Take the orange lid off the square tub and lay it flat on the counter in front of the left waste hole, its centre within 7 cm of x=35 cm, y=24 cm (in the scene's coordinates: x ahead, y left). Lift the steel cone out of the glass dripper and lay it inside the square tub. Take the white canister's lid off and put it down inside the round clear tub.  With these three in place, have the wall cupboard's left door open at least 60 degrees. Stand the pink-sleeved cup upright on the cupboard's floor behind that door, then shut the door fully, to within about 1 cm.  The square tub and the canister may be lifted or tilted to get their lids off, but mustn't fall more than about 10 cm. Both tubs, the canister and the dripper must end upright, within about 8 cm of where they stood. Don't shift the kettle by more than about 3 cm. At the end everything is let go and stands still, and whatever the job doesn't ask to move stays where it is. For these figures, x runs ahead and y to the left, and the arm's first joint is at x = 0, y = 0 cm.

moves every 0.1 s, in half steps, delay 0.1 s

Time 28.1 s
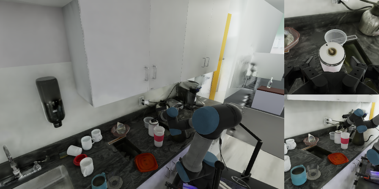C521 R533667520469567568591499542085

R480540542
R482536538
R482534536
R487524527
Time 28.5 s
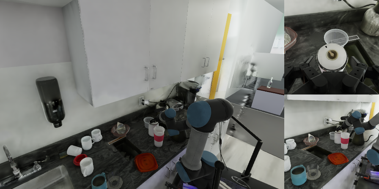C521 R531671525469567567591499542085

R490516519
R495508512
R495504508
R497500506500500502460
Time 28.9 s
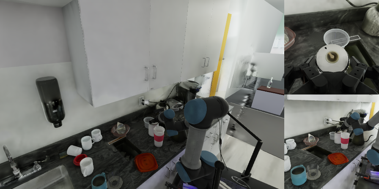C521 R530673526469567567591499542085

R498498504500500502460
R498498504500500500460
hold
R500500502500500500460
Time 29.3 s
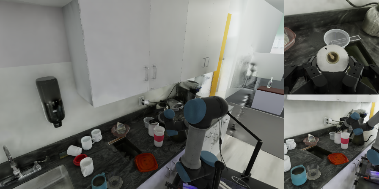C521 R529673527469567568591500542075

R500500500500500500460
R500490500500500500460
R500480498
R500462498
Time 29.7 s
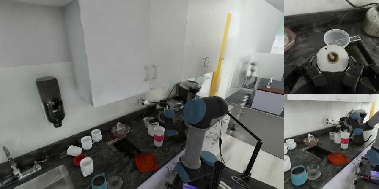C521 R529673527469567567591500542075

R500446498
R500438498
R500434498
R500450498
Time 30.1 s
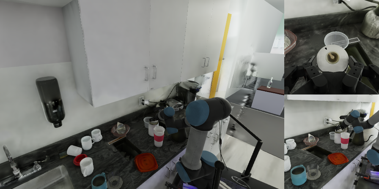C521 R529667527469567567591500542075

R500464498
R500480498
R500488498
R500494498
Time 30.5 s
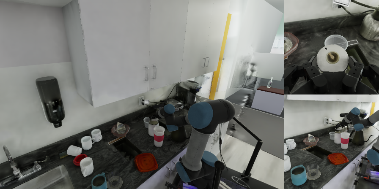C521 R529663527469567567591500542075

R500496498
hold
hold
hold
